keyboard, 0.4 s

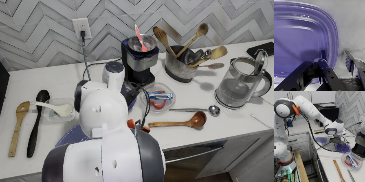R -136 850 558, -17 98 10, -55 -1 -83, 36. Camera 865, 0 78 62, 100 0 0

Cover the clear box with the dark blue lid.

> a1 r1 s1 x36
